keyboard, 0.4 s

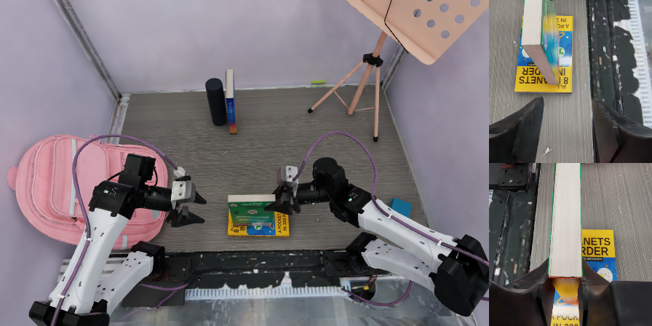R 39 783 326, -96 27 0, 0 0 100, 20. L -139 730 288, 90 44 1, 0 1 -100, 45. Camera 964, -3 86 51, 100 4 0

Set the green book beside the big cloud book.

R> a1 r31 w40 e15 l3 x20 L> d1 r1 w4 x1
